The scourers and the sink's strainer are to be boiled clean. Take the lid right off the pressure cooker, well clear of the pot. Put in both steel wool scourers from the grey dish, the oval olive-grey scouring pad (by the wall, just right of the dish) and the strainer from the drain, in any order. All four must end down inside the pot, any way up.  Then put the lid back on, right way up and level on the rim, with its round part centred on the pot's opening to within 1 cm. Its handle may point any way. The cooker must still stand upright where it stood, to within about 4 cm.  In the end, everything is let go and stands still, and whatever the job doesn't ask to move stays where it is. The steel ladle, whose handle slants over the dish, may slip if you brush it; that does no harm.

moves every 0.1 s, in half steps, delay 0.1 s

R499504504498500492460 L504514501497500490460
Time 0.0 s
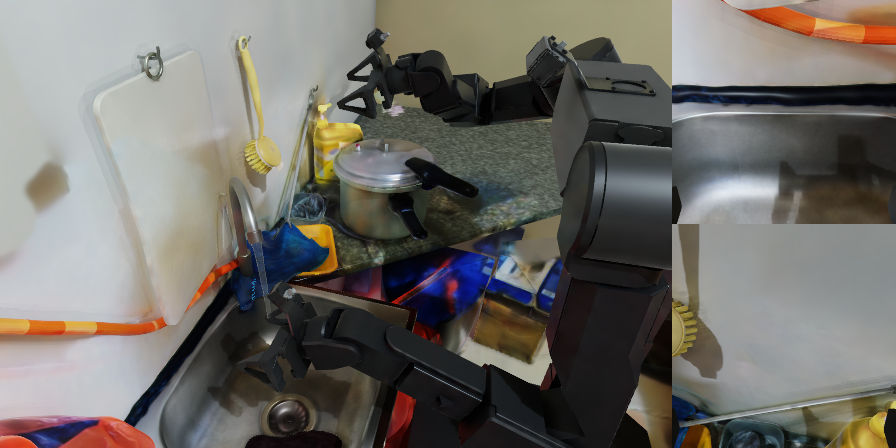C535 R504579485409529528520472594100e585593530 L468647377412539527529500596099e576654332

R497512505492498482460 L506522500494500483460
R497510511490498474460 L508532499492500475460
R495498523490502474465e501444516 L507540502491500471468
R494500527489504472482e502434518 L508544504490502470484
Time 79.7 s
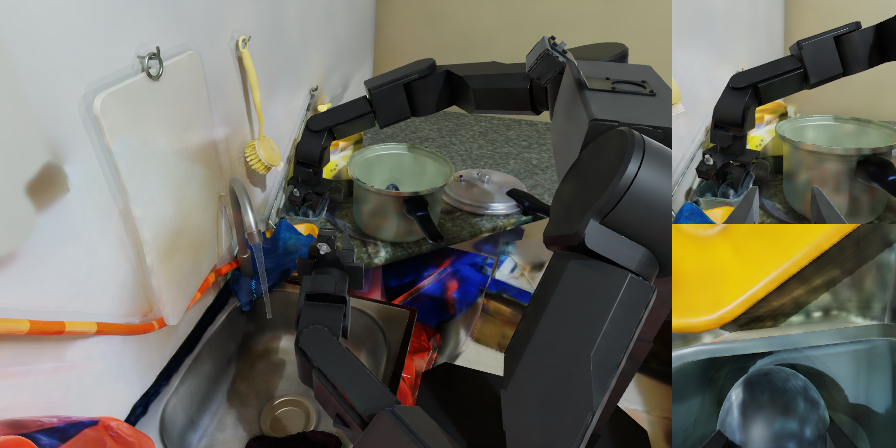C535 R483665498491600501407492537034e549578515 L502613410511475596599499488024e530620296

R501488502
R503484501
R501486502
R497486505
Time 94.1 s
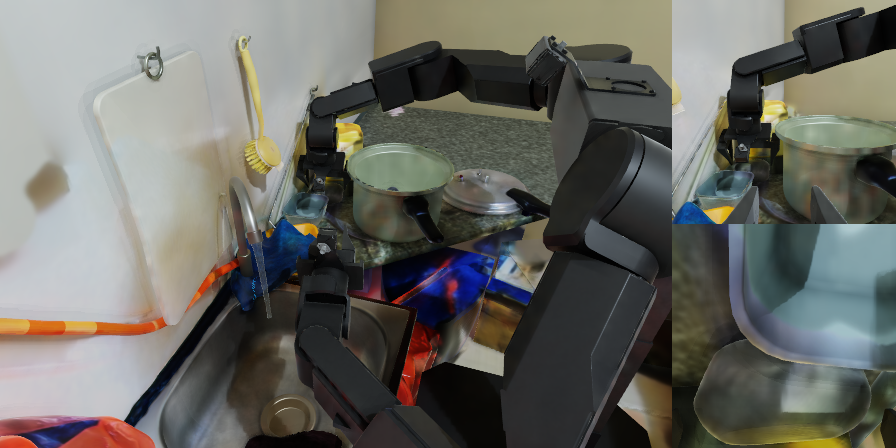C535 R495656520504596529401500513096e552570518 L502613410511475596599499488025e530620296

R497496499
R498496501
R497494499
R497494499
R497496499
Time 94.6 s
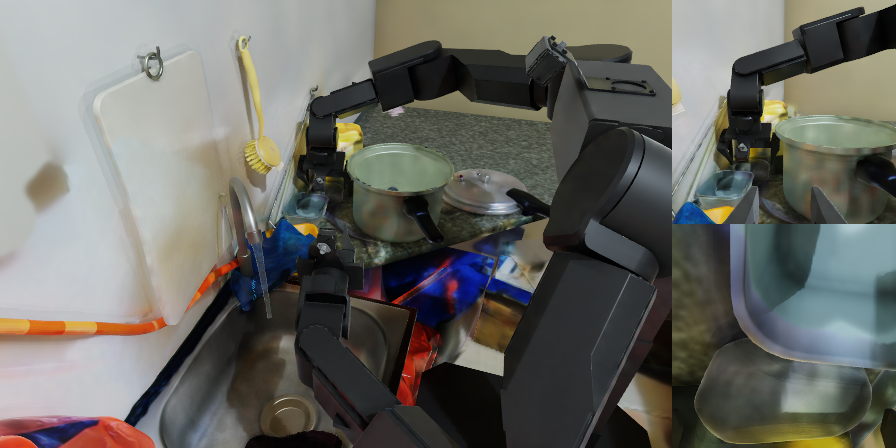C535 R495656520504596529401500513096e552569518 L502613410511475596599499488025e530620296

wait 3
R501504502
R501510502501498502500
R501518504501496502500
R506524504
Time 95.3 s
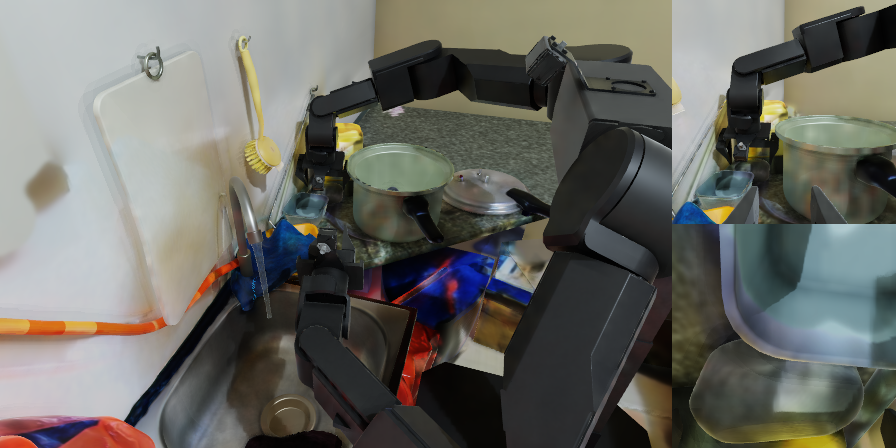C535 R494656520503596528401499512096e552569518 L502613410511475596599499488025e530620296

R507526502499494498500
R509530501501494497500
R512530498
R512534498501496496500
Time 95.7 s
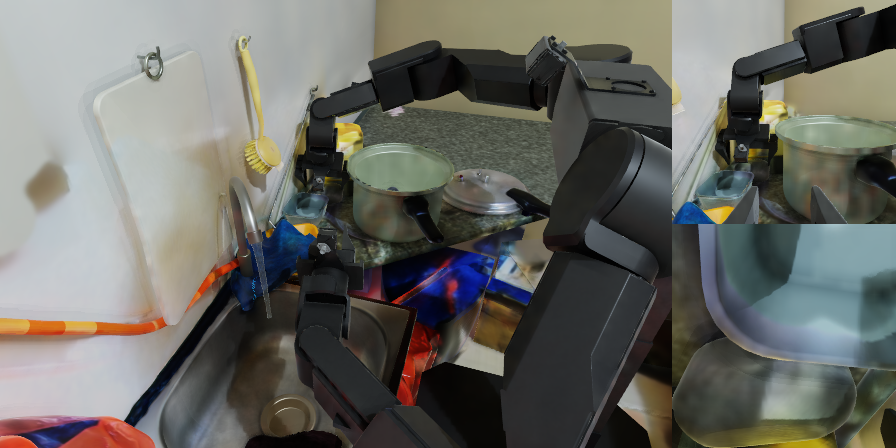C535 R493657521500596529400497509096e552570518 L502613410511475596599499488025e530620296

R511532501
R512528498
R511526503501498497500
R510524505
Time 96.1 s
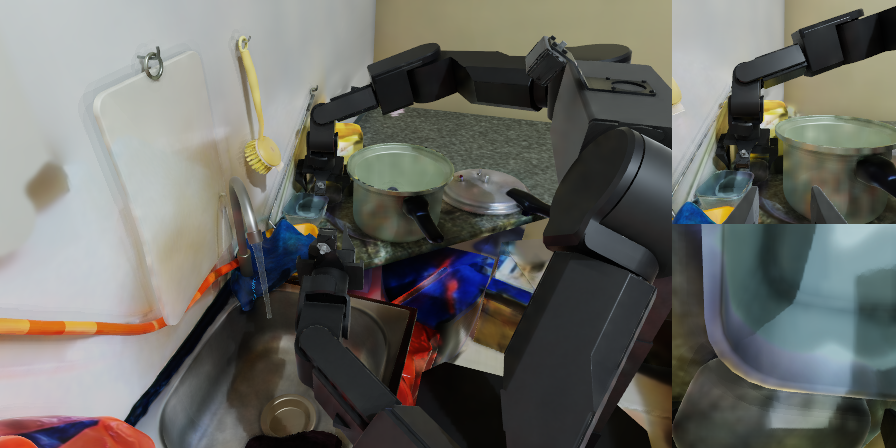C535 R493660521500596529400498507096e551571517 L502613410511475596599499488025e530620296

R513522502501500497495
R513520502501500496495
R513518502501500496492
R511516503501500497492
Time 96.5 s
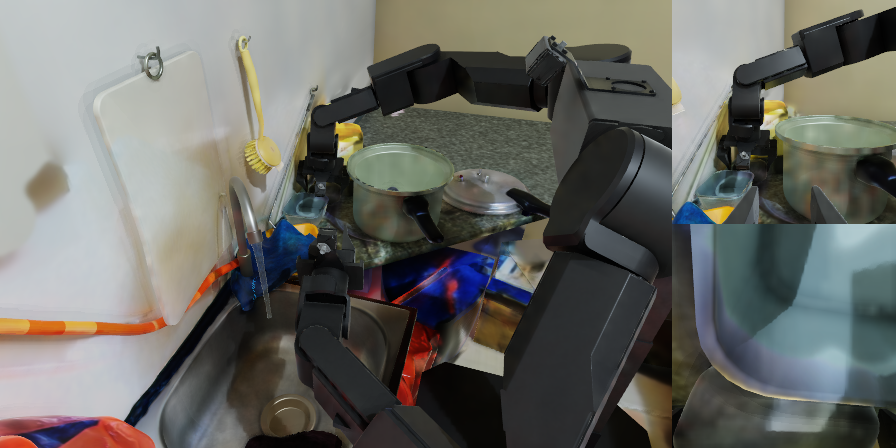C535 R493661521499596529400497507090e551571517 L502613410511475596599499488025e530620296

R511516503501500497492
R511514503501500497492
R507510502499500498492
R504506501499500498492
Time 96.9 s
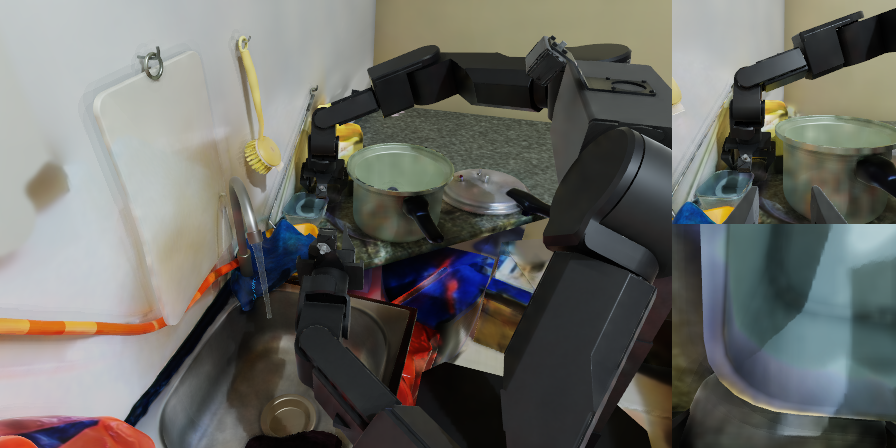C535 R494662521500596529400498506078e551572517 L502613410511475596599499488025e530620296

R504504501499500498492
R504504501500500500495
R503502501500500500495
R503502501499500498506
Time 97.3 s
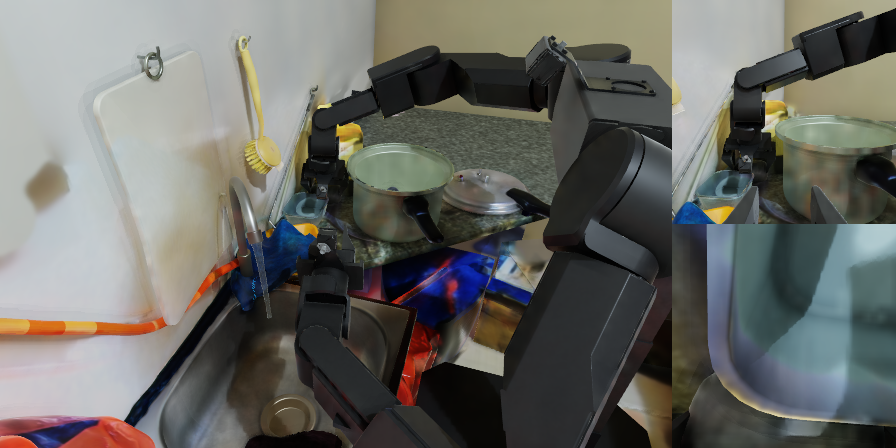C535 R494662521500596529400498506078e551572517 L502613410511475596599499488025e530620296

hold
hold
hold
hold
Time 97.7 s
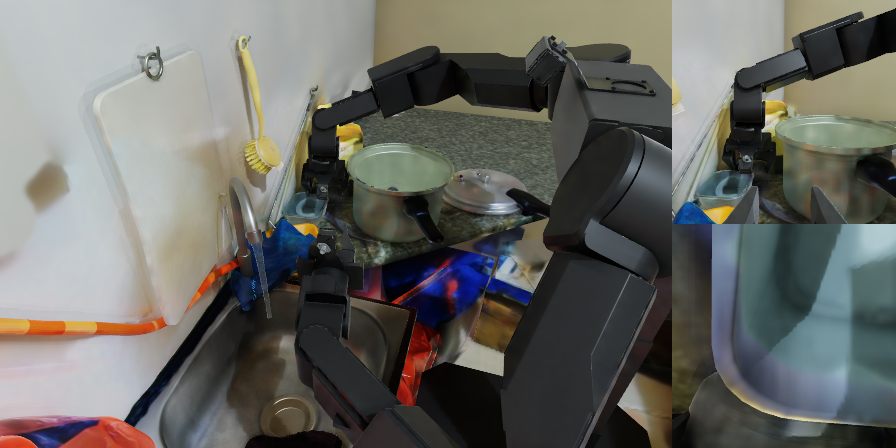C535 R494662521501596529400499506078e551572517 L502613410511475596599499488025e530620296

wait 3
R499494498500502500500
R499488498
R499482496498504501500
R496476495497506503500
R493478498497504503500
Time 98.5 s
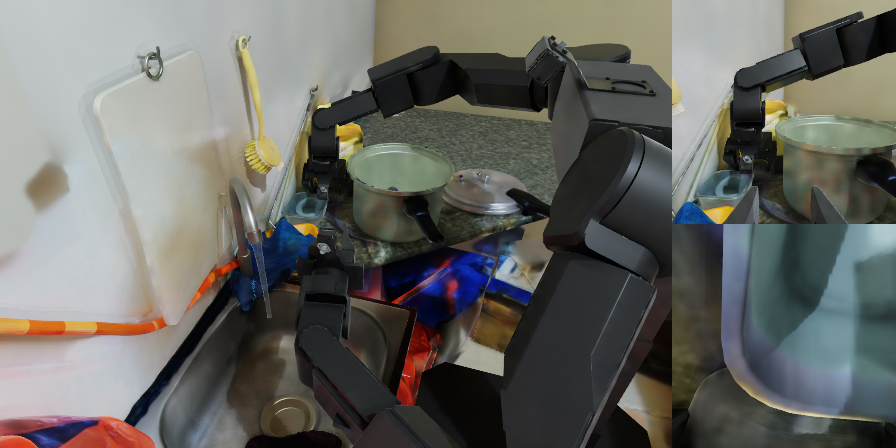C535 R495662522502595531400500508078e551572517 L502613410511475596599499488025e530620296

R491480497
R489480499
R489482499
R489482499
R489482499
R493486498
R493486498
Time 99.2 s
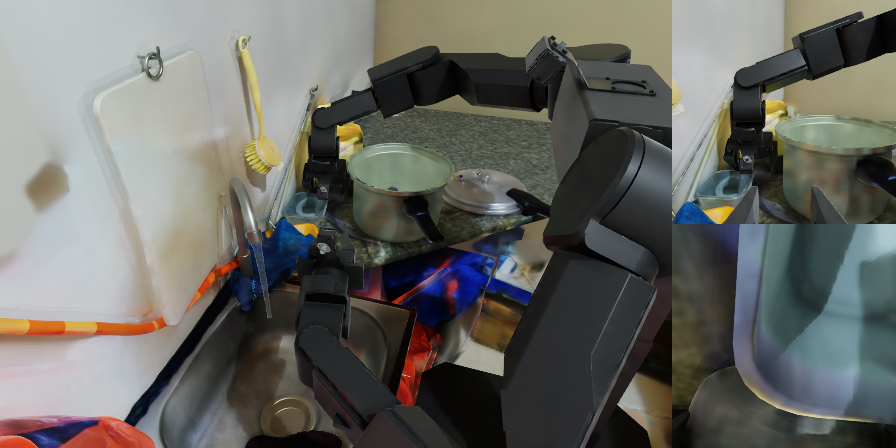C535 R496662521503595530400501509078e551572517 L502613410511475596599499488025e530620296

R494488502
R496492501
R499496503
hold
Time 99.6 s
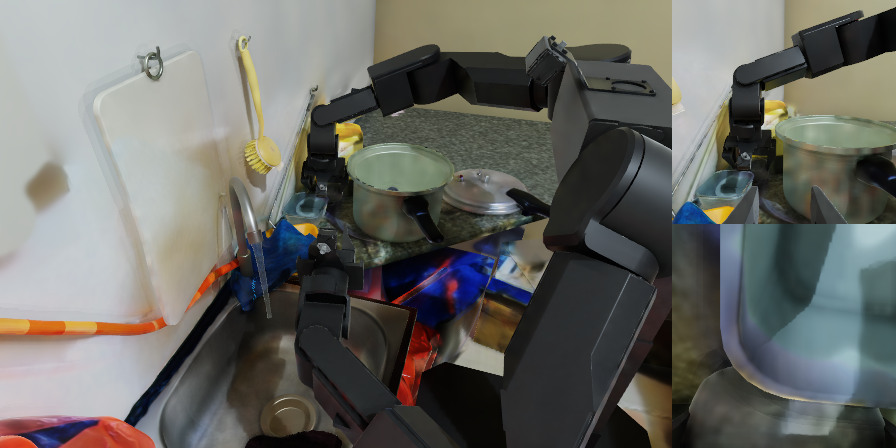C535 R495661521502596530400500509078e551571517 L502613410511475596599499488025e530620296

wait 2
R500486500500504500500
R497474499500508500500
R494456500500512500500
R494448500500516500500
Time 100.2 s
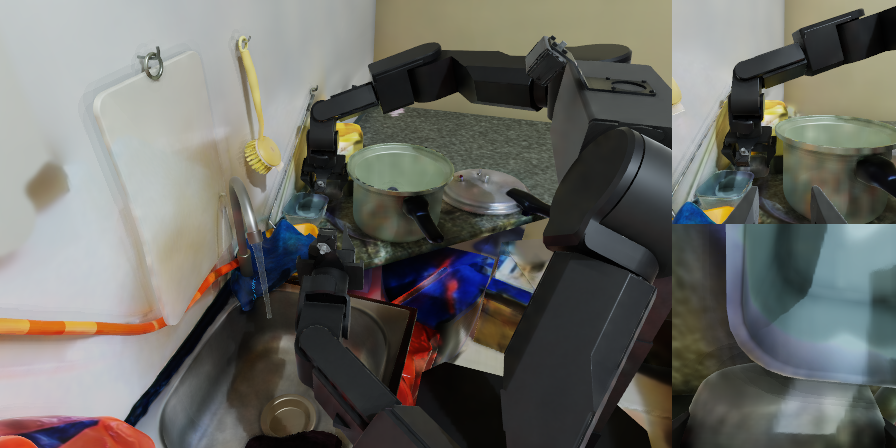C535 R495657520504596529401500513078e552570518 L502613410511475596599499488025e530620296

R493442504501516502500
R496440508501514502500
R500434506499512504500
R503432501499508504500
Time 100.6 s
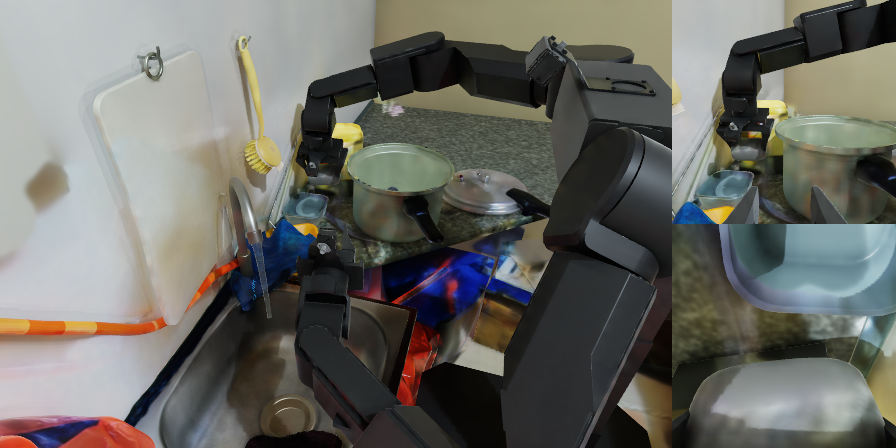C535 R493645519505596526403499524078e553563519 L502613410511475596599499488025e530620296

R511424494497502505500
R514420491497498505500
R529418480492494507500
R541422472487492506500
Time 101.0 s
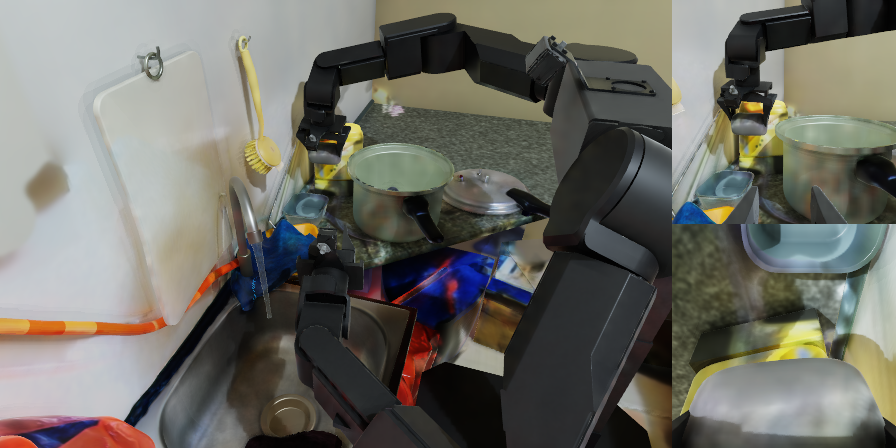C535 R494628517501597522404495526078e560554523 L502613410511475596599499488025e530620296

R558448465483490506500
R561472461482490504500
R562486457481490500500e553482521
R559492456482488502500e550488518
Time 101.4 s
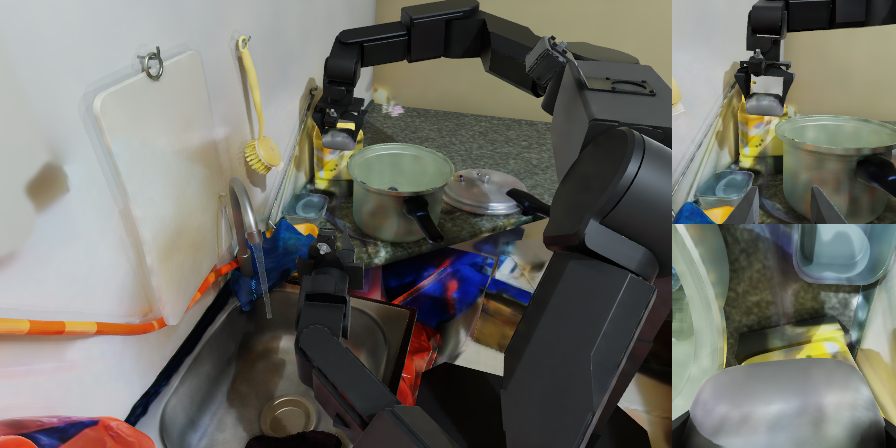C535 R504618511496599510403494522078e572548529 L502613410511475596599499488025e530620296

R561496455482488502500
R569510453479488499500
R550512465482492497500
R547510462483492499500
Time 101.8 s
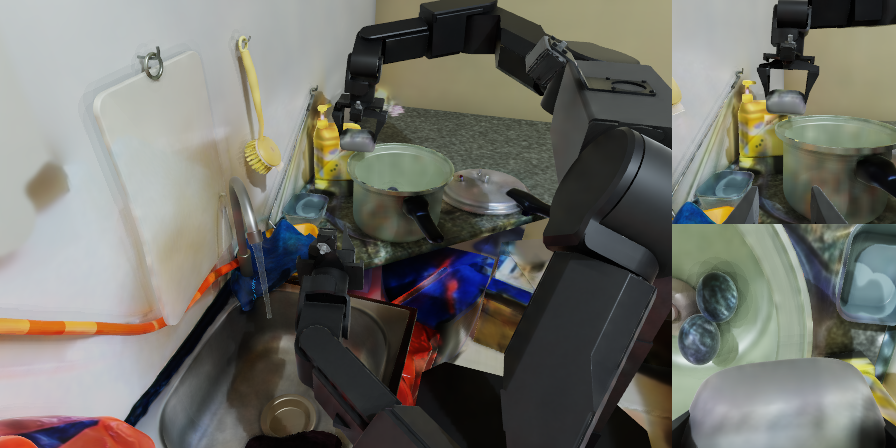C535 R516615503493600496402494516078e584548533 L502613410511475596599499488025e530620296

R557516454479492499500
R572520450476490497500
R553518464484492497500
R550524465482490497500
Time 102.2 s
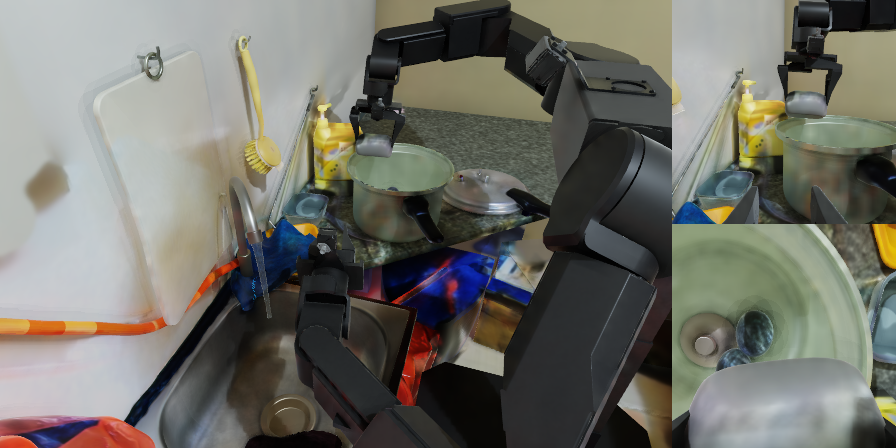C535 R525616496492598484401494513078e591550535 L502613410511475596599499488025e530620296

R554532458474488498500
R557538469478490497500
R545554477478492497500
R531566479475490500500
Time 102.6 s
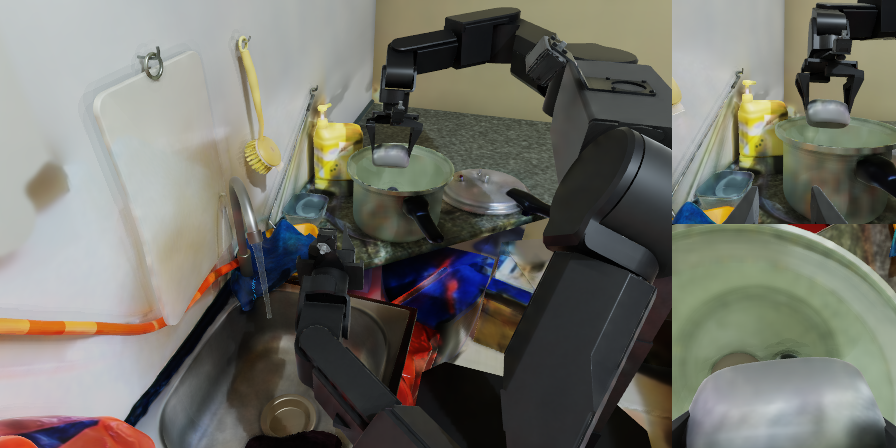C535 R533620489493594467400495506078e598555537 L502613410511475596599499488025e530620296

R529562484480492496500
R516564497488498495500
R501570504491498499500
R504584501486498496500
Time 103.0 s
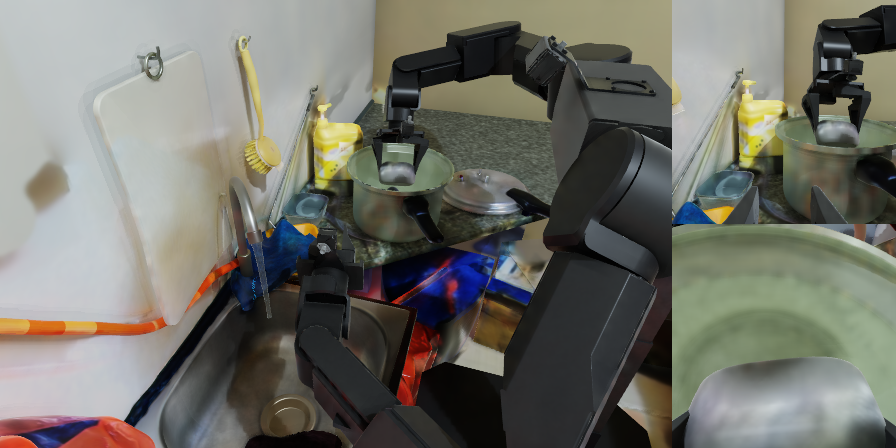C535 R537630486494589456400493500078e600562537 L502613410511475596599499488025e530620296

R505562503492500494500
R499558498496502495500
R494568494
R499590496
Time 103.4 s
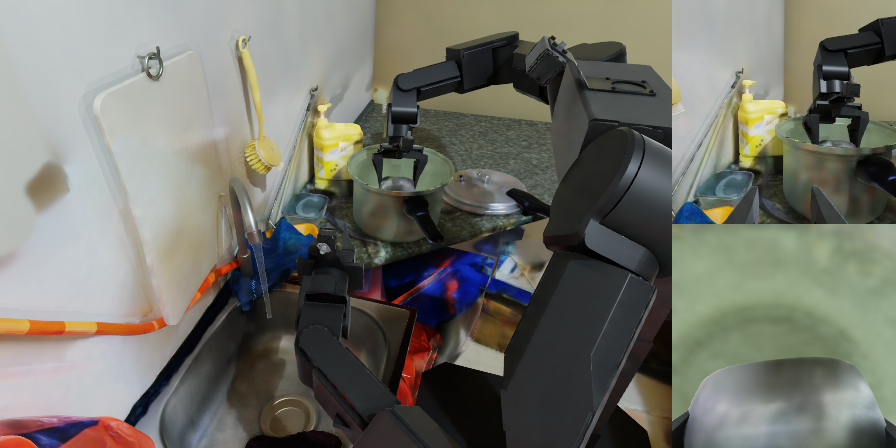C535 R537643488493588452400492501078e600569537 L502613410511475596599499488025e530620296

R506592494498498492500
R501584496
R500564494
R503546495
